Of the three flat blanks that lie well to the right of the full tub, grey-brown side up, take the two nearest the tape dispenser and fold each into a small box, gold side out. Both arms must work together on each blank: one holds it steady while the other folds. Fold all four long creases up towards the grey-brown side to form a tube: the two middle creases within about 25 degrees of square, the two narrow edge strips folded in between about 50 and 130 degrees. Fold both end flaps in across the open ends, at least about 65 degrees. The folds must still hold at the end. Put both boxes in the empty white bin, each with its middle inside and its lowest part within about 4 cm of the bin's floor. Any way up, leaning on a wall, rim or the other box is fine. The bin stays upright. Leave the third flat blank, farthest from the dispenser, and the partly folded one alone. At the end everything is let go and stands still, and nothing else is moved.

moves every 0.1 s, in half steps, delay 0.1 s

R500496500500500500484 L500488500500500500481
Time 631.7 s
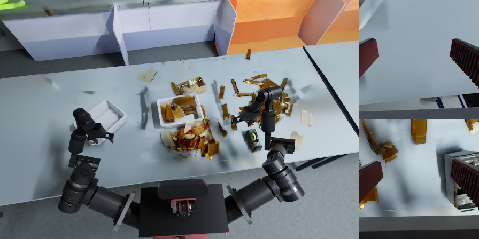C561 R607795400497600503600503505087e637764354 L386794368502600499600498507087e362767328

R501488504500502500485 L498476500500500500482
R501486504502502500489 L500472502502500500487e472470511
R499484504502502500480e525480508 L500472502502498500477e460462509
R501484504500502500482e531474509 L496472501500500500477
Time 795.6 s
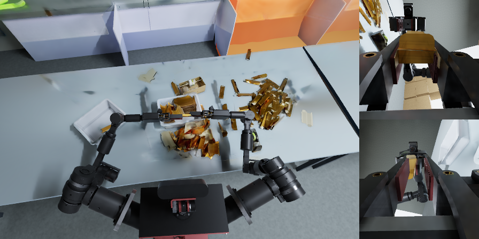C561 R521758402400496500497597526021e607787326 L508756395600501504502404473026e388781321

R501502494500504500500
R501500496
R499502496500504502500
R499502496
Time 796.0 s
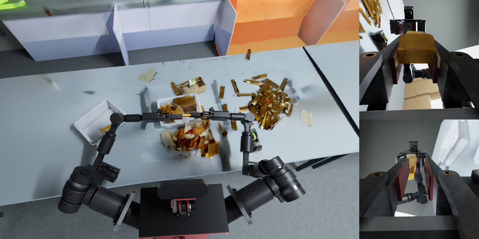C561 R521759400400496503497597526021e607788323 L508756395600501504502404473026e388781321

R499502496
R501500496500504500500
R499500496
R499502496
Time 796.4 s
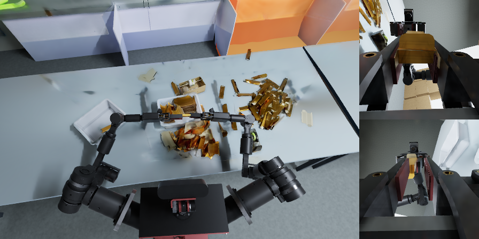C561 R520759400400495504497596526021e606789321 L508756395600501504502404473026e388781321

R499502496500502500500
R499502496
R499502494500504502500e511506482
R499500496e513506482
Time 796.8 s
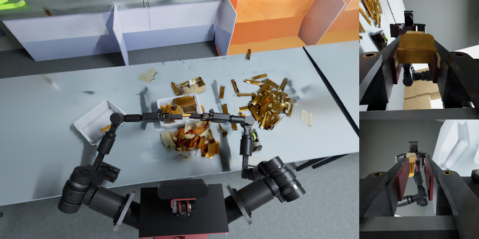C561 R521759400400495507497596526021e606789319 L508756395600501504502404473026e388781321

R499502496
R499502496
R497502495
R497500495
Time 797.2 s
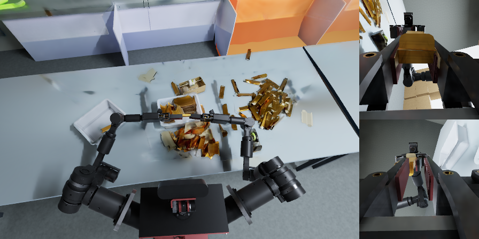C561 R520759399400495507497596526021e607790317 L508756395600501504502404473026e388781321

R497500495
R497500495e512502492
R499500496e516502491
R499502496
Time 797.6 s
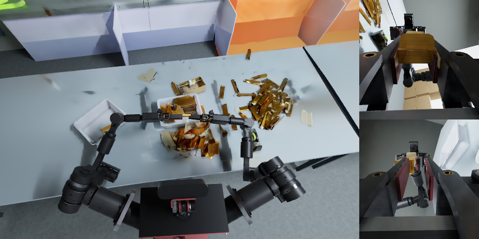C561 R520759398400495507497596526021e608790316 L508756395600501504502404473026e388781321

R496502497
R494500499
R494500499
R494500499
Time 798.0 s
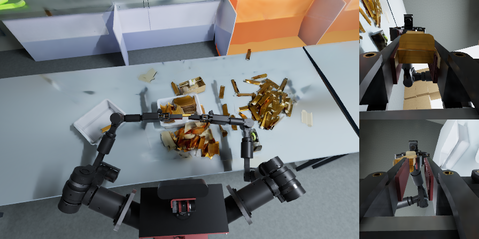C561 R519760398400495507497596526021e609790315 L508756395600501504502404473026e388781321

R494500497
R496500497e511502494
R500500498e516500499
R502500498
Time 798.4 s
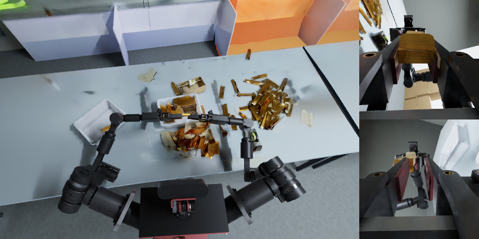C561 R518759398400494508497596526021e609790315 L507756395600501505502404473026e388781321

R504500499
R504500499500498498500
R504500501
R504498501
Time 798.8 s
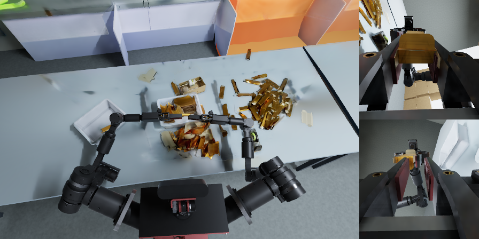C561 R519760398400495507497596527021e611790316 L507756396600501505502404473026e388781321

R504498501498498500500
R504500501
R506500501
R506498501500498500500
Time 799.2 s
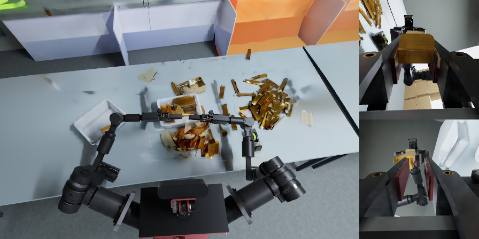C561 R520760397400496505497597526021e612790317 L507756396600501505502404473026e388781321

hold
R502498500500498500511
R502498500500498500511
R504498503500498500508
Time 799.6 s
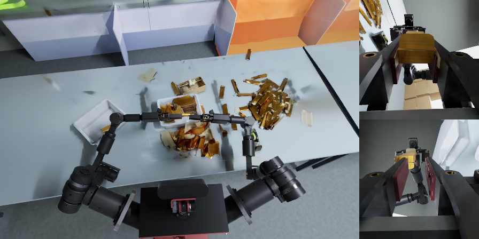C561 R520759398400496504497597526029e612789319 L507756396600501505502404473026e388781321

R504498503
R502496502
R502496502500498498500
R504498503
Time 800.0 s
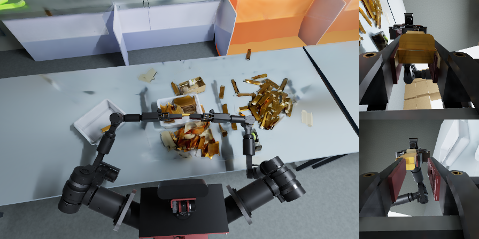C561 R521759398400496502497597526030e613789321 L507756396600501505502404473026e388781321

R504498503
R504496503500498500500
R504496503
R504498503
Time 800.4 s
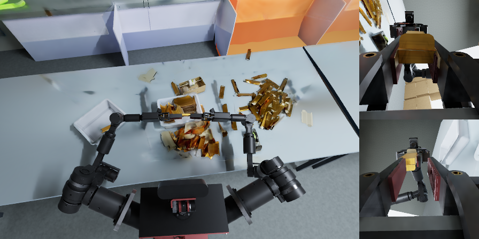C561 R522759399400497501497596526030e614788322 L507756396600501505502404473026e388781321

R504498503500498500500
R502496502
R502496502500498498500
R504498503
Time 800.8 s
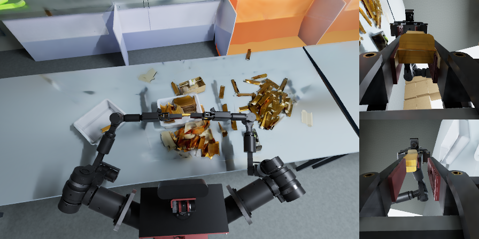C561 R522758399400497499497596526030e615787324 L507756396600501505502404473026e388781321

R504498503
R502498502500498500500
R504496503
R504496503500498500500
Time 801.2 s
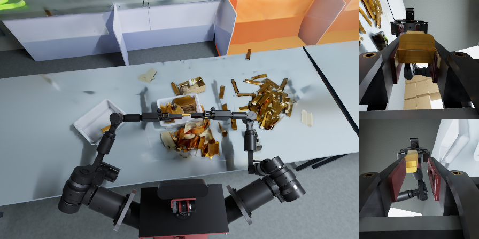C561 R523758400400497498497596526030e615787326 L507756396600501505502404473026e388781321

hold
R500498502500498500511
R502498502500498500511
R504498503500500500508
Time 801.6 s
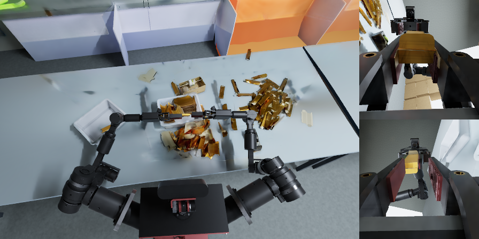C561 R524757401400497497497596526039e616786328 L507756396600501505502404473026e388781321

R502496502
R502496502
R502498502
R502498502
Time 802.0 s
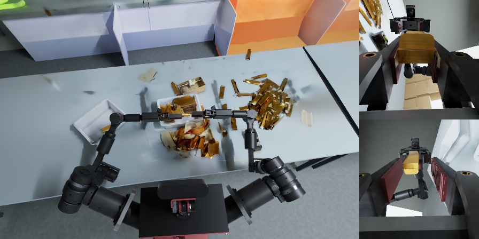C561 R524757401400498497497596526040e616786329 L507756396600501505502404473026e388781321

R504496503500498500500
R504496503
R501496504
R502498502
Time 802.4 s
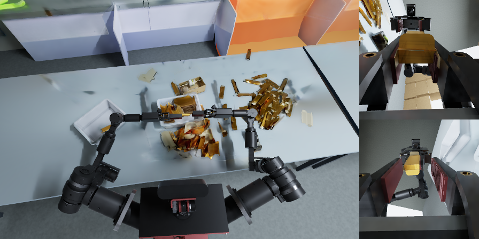C561 R524756402400498496497596526040e616785330 L507756396600501505502404473026e388781321

R502498502
R504496503
R504496503500498498500
R502496502
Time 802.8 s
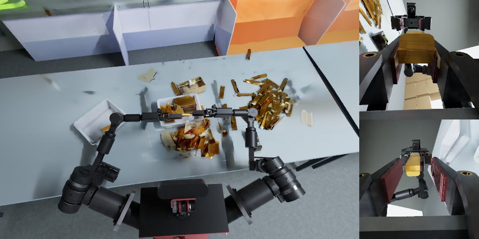C561 R525756402400498496497596526040e617784331 L507756396600501505502404473026e388781321

R501496504
R502498502
R502498502
R502496502
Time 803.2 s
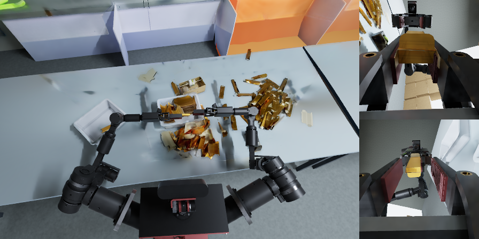C561 R526755403400499495497596527040e617784332 L507756396600501505502404473026e388781321

R504496503
R502498502
R502498502500498500500
R502496502
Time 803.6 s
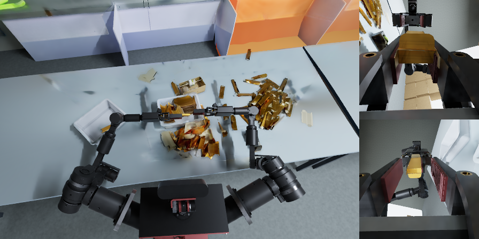C561 R526755404400498495497596526040e617783333 L507756396600501505502404473026e388781321

hold
hold
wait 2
L493506505502500502500e496498501
L475520518509498508500e485494505
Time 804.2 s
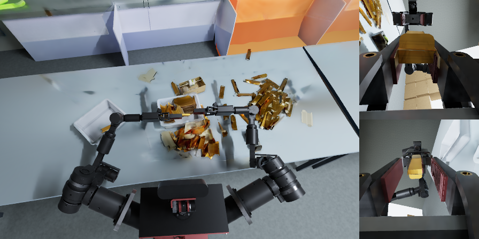C561 R526755404400498495497596526040e618783334 L506757396600502505504404472026e386781321

L447540533518496515500e470488509
L418558551524494523500e455482512
L389568564531494530500e444476517
L362572571537496535500e434468519
